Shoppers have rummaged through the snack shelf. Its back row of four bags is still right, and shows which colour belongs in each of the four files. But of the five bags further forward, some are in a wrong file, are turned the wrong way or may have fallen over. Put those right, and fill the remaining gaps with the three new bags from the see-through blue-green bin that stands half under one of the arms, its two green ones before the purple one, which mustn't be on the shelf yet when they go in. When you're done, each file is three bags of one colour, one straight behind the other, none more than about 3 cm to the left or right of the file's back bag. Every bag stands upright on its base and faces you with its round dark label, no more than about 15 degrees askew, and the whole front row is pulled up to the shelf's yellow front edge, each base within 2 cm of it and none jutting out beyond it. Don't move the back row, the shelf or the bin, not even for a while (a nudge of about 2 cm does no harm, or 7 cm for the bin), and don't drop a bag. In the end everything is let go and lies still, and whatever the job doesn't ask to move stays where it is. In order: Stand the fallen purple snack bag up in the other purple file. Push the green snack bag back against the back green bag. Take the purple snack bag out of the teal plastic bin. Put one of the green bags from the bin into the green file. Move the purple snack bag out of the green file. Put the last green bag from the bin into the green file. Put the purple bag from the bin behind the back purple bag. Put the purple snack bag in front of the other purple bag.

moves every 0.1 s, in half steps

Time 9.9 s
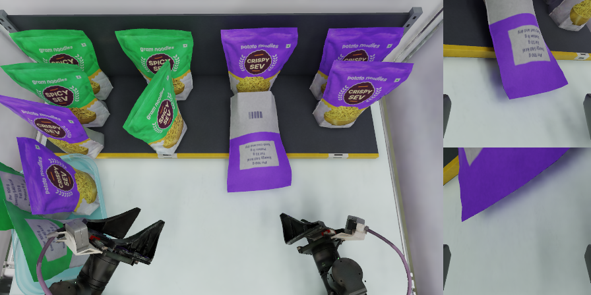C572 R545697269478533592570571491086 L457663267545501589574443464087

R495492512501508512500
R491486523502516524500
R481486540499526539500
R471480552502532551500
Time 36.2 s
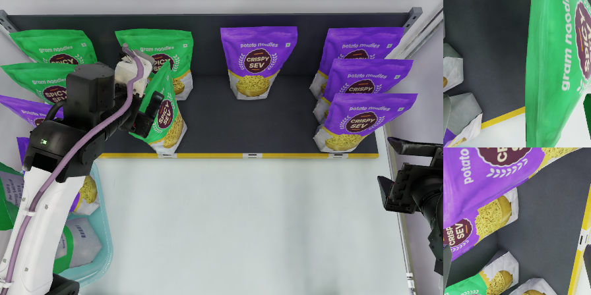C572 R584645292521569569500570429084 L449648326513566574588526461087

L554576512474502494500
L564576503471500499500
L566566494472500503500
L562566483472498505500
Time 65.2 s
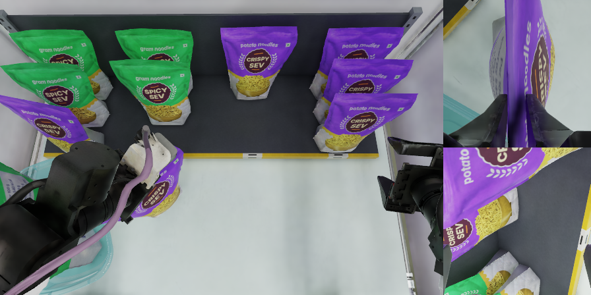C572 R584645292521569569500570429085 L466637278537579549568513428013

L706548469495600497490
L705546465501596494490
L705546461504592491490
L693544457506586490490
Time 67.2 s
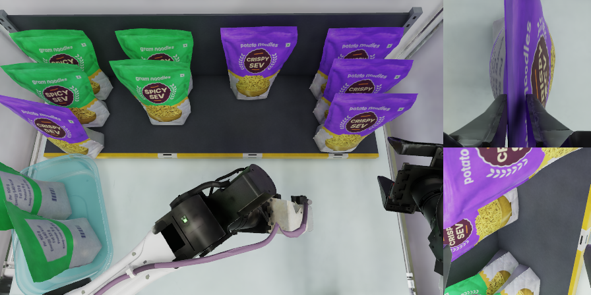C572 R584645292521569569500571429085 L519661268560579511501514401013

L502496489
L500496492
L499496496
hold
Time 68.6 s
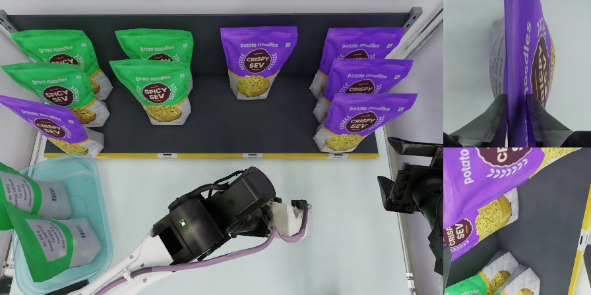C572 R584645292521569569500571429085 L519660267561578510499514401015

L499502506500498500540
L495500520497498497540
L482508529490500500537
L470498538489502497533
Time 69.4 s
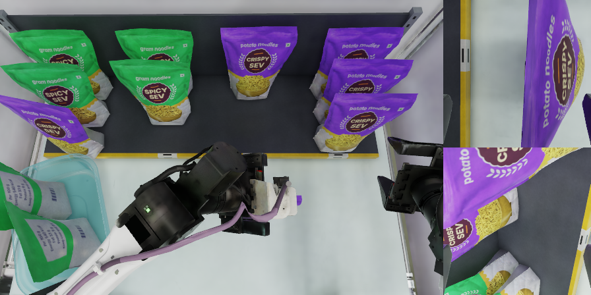C572 R584645292521569569500571429085 L515647275573566516502522402085

L455468426501508496500
L460510427493504504500
L475540438488504511500
L492558467485502514500
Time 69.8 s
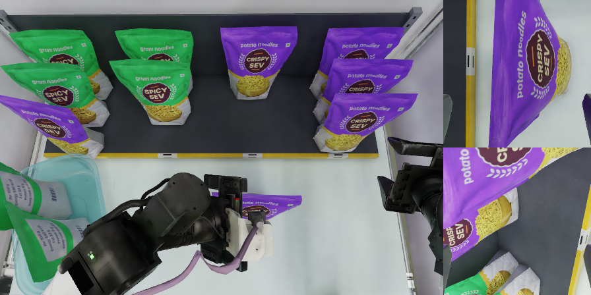C572 R584645292521569569500571429085 L508637265579559517500527404085

L499564488483498516500
L501560498483496516500
L500556498483496516500
L499556496483496516500
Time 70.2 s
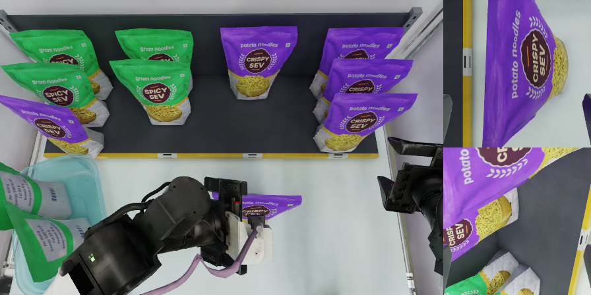C572 R584645292521569569500571429085 L509638264579559516500527404085

L499556496483496516500
L498554499485496516500
L498550499487498515500
L498540500491498513500
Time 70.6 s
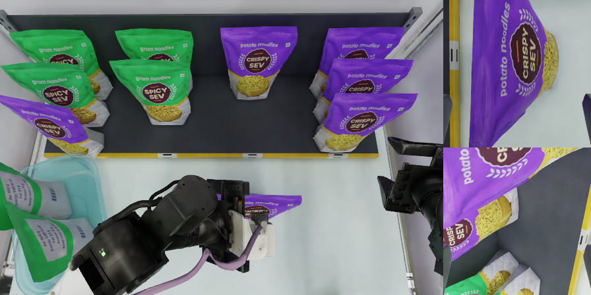C572 R584645292521569569500571429085 L509642264576563514500523403085

L496522501494498508500
L496506499
L498496499
L500492500
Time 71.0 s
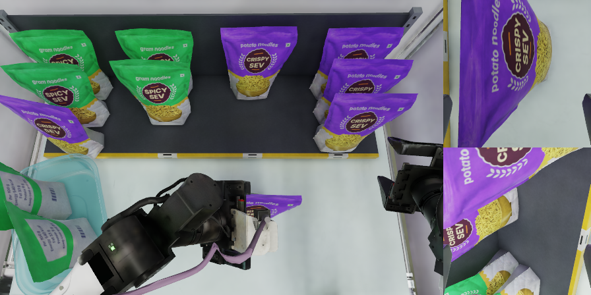C572 R584645292521569569500571429085 L508646264574567513500519402085

L500492500
L500492500
L500492500
L500492500
L500492500
L500492500
L500492500
L478496495492496500475
L456498490482490502475
L415498488470478503482
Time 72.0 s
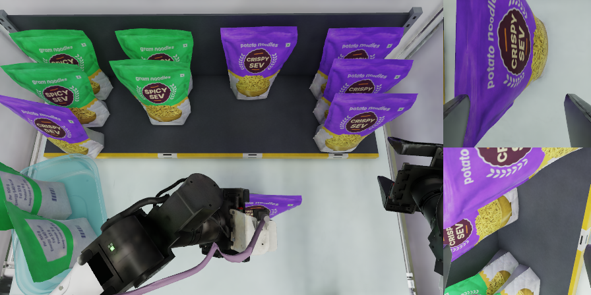C572 R584645292521569569500571429085 L507647263572568512501516401061

L379496484459468502500
L338492484451452500500
L315492477444440499500
L310496472444428497500
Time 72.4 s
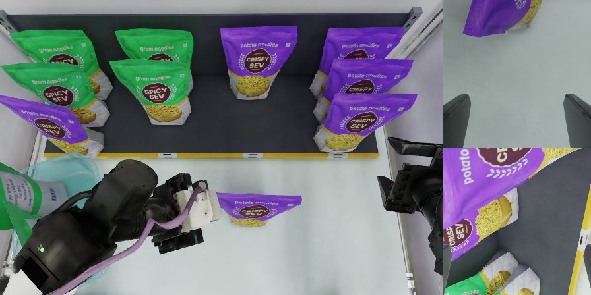C572 R584645292521569569500571429085 L482644265568570520529499404061

L310502470446420497500
L319508468452414497500
L326508470458412496500
L338508469466408496500
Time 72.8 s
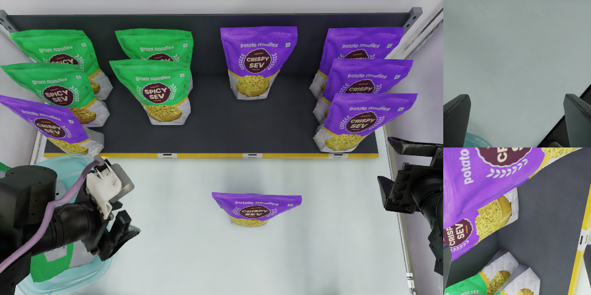C572 R584645292521569569500571429085 L452642264557573537568483429061

L341510471473406498500
L349512471477404499500
L353514470482402502500
L357516471484400502500
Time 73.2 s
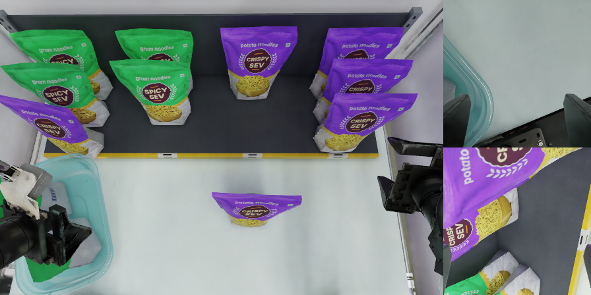C572 R584645292521569569500571429085 L431640261537575555592479467061

L361518470484400502500
L369520470484406500500
L377522470485410497500
L396526472485422496500
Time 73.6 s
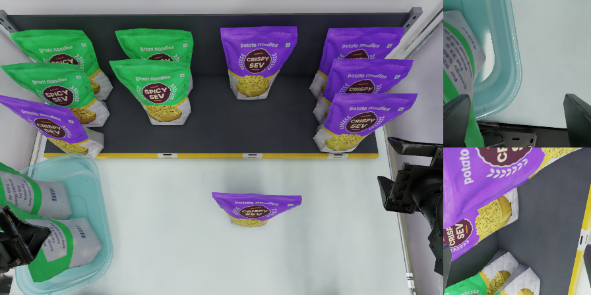C572 R584645292521569569500571429085 L408641256503578562596480521061

L411526472484430494500
L428524474486444493500
L439524478488452493500
L455526482490464492500
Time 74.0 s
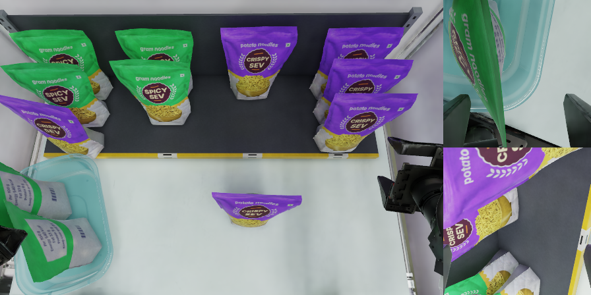C572 R584645292521569569500571429085 L398643253488580559587479545061

L464524486490474492500
L478520493492484494500
L485514497493490496500
L490514500493494496500
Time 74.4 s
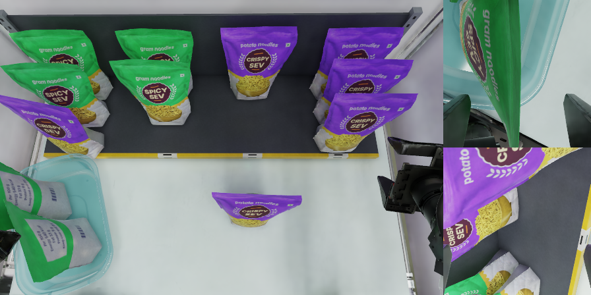C572 R584645292521569569500571429085 L394644251484581556581479555061

L489514498493496498500
L489512498493496498500
L491512498493496498500
L494512499495498497500
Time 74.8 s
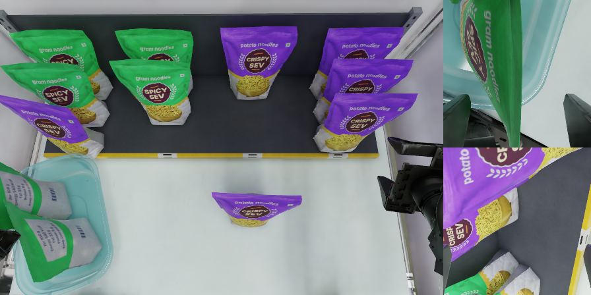C572 R584645292521569569500571429085 L394645252484582555581479555061

L496510499
L498506499
hold
hold
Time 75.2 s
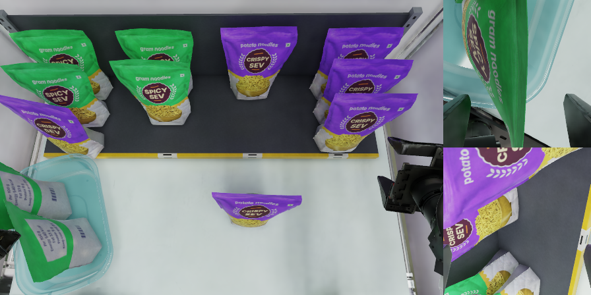C572 R584645292521569569500571429085 L393646251484583554580479556061

hold
L501520504491500498500
L502538508480500495500
L503566514468502493500
L509580518459502493500
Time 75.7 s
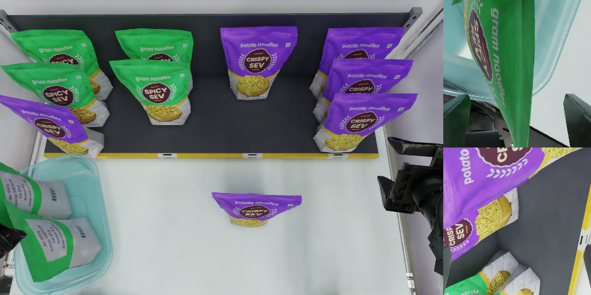C572 R584645292521569569500571429085 L393650252486587547579481558061

L507576513458502496500
L502562510461500501500
L497542503468498504500
L497534497470498505500
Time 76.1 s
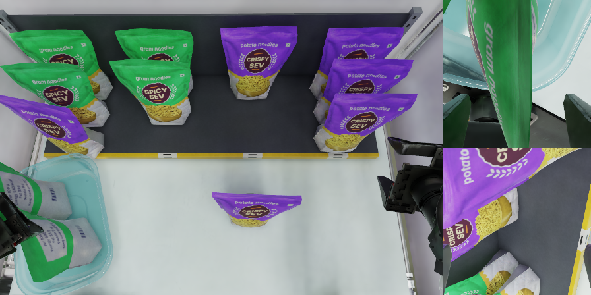C572 R584645292521569569500571429085 L394662255490595528581491559061

L499518494481498505500
L502510491486498503500
L504502491492500502500
L506500490
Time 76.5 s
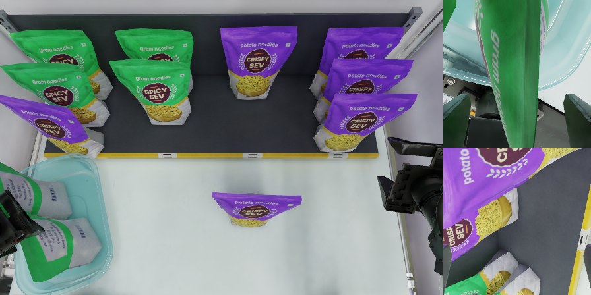C572 R584645292521569569500571429085 L393664255489597521580496560061

L506500492
L507500494
L505500497
L503500497
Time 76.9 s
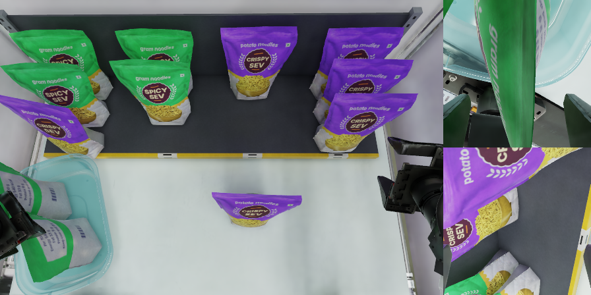C572 R584645292521569569500571429085 L394664254489597520581498559061

hold
hold
hold
hold
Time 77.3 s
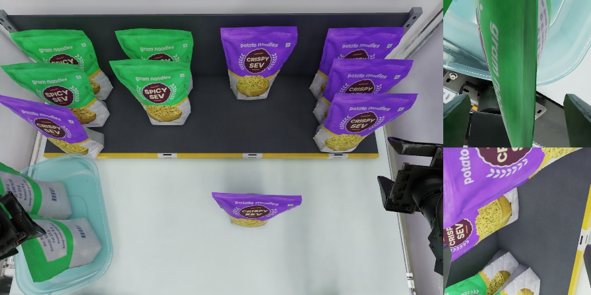C572 R584645292521569569500571429085 L394664254488598519580498559061

L500500502500500500460
L500502502500500500460
L499502502498500500460
L498504500498500500477
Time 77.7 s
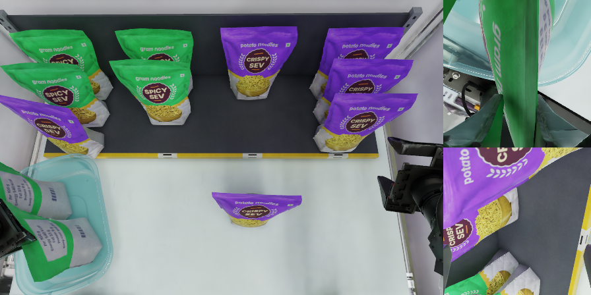C572 R584645292521569569500571429085 L394664253487598518580500560018

L500504502498500499482
L505504505497500497484
L505504505499500496484
L505504505499500496485
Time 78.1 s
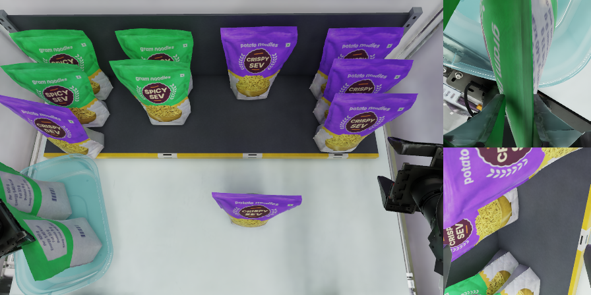C572 R584645292521569569500571429085 L393664253486598517580501560016

L510496491504500499490
L516486480511500502490
L522474464518500506490
L529464448525500508490
